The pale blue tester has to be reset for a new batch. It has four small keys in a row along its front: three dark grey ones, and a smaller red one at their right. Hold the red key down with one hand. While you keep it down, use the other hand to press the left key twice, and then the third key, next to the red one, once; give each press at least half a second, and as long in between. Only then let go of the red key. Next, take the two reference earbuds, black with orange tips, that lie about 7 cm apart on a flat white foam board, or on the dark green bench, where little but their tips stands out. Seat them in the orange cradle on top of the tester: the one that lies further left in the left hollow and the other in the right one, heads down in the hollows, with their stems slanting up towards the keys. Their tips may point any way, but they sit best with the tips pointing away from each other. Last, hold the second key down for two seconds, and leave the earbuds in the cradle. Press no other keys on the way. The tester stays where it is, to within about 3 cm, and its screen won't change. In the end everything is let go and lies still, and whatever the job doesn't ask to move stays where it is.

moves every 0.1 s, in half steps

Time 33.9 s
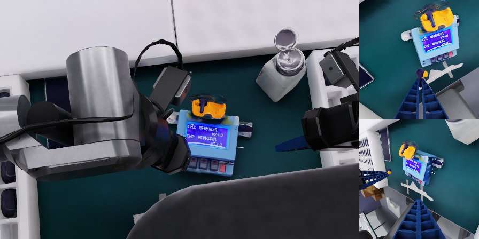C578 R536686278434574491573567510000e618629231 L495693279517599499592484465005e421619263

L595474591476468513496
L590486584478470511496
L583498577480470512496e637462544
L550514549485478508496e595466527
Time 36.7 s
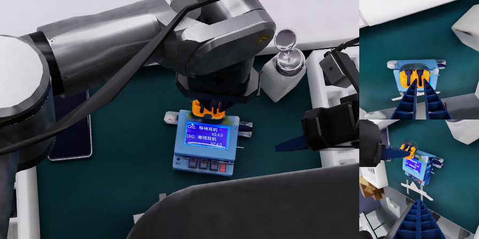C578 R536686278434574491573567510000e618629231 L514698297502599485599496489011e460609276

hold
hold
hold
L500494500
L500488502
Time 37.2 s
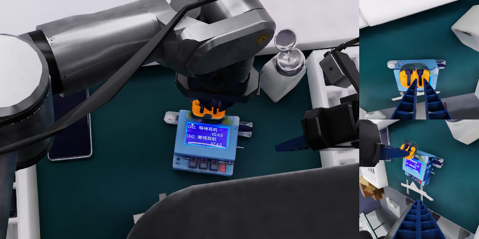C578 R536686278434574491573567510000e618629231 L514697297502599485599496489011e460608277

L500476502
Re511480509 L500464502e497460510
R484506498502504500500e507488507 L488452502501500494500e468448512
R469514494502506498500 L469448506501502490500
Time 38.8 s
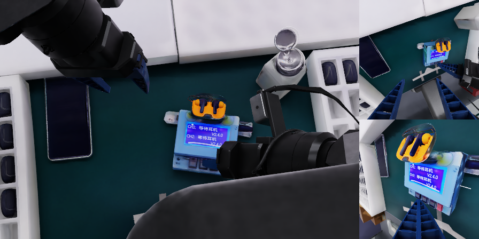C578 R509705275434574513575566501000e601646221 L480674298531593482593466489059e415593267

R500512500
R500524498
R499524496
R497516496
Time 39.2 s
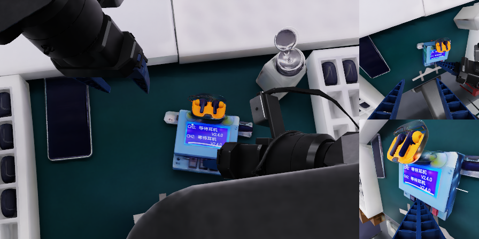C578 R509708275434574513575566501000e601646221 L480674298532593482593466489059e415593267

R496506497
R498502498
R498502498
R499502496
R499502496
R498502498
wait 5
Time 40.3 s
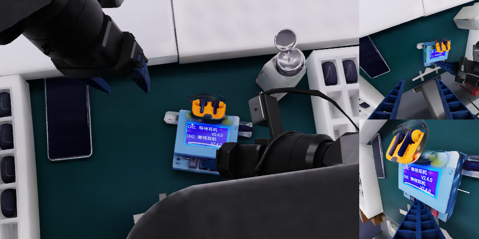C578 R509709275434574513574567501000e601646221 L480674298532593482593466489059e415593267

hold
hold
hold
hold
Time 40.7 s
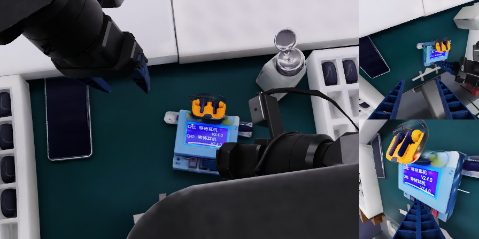C578 R509709275434574513574567501000e601646221 L480674298532593482593466489059e415593267

hold
hold
hold
hold
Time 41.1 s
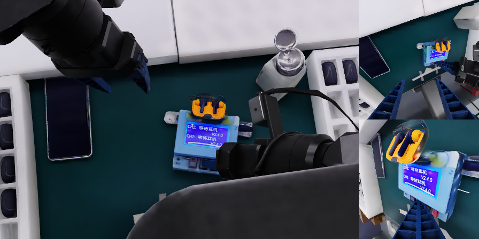C578 R509709275434574513574567501000e601646221 L480674298532593482593466489059e415593267

hold
hold
hold
hold
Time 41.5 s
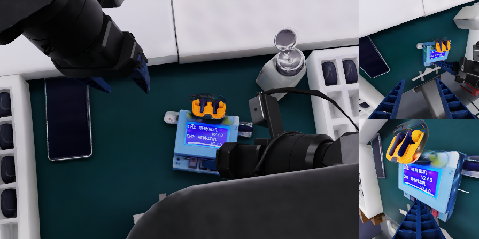C578 R509709275434574513574567501000e601646221 L480674298532593482593466489059e415593267

hold
R502490498
R504480497
R524464499
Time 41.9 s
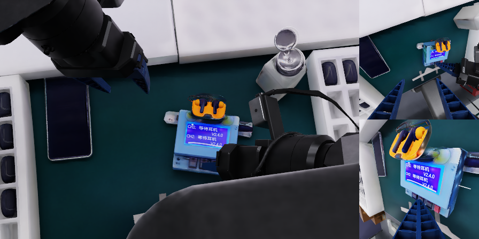C578 R510706274434574512574567501000e602645221 L480674298532593482593466489059e415593267

R542454500
R546446504498496500500
R537440507496490499500
R556432519496484499540
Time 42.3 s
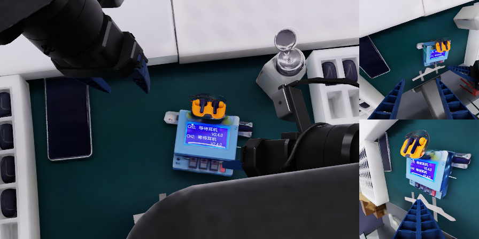C578 R518695273432574505574568502005e611638224 L480674298532593482593466489059e415593267

R574426524494480499540
R585436529495482495540e545442540
R581444529496484497529e534448533
R557460524498490500516
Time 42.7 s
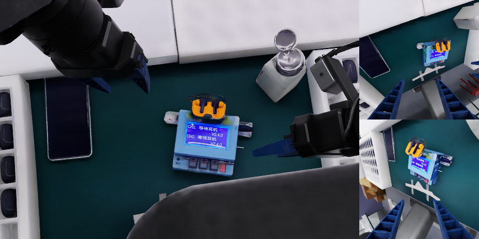C578 R533683276433574492573568509056e619628231 L480674298532593482593466489059e415593267

R538476519500494498506
R515488508
R505494507
R502496502
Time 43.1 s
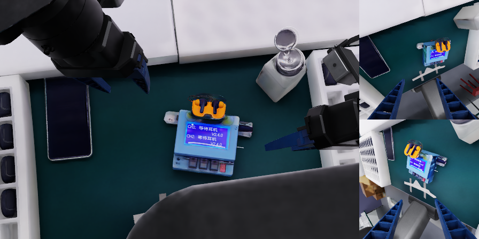C578 R536681278433574490573567510059e620625233 L480674298532593482593466489059e415593267

R502496502
R502496502
R502496502
hold
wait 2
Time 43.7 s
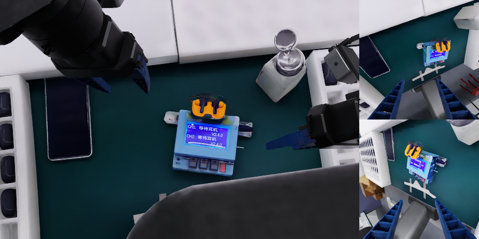C578 R536681278433574491573567510059e621625233 L480674298532593482593466489059e415593267

hold
hold
hold
hold
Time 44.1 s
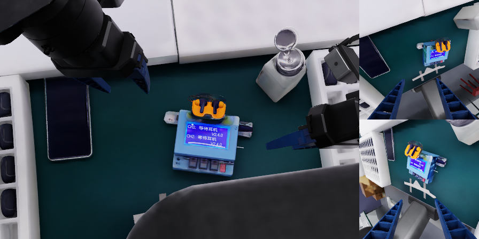C578 R536681278433574491573567510059e621625233 L480674298532593482593466489059e415593267

hold
hold
hold
hold
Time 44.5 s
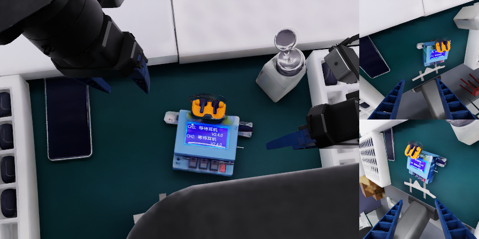C578 R536681278433574491573567510059e621625233 L480674298532593482593466489059e415593267

done
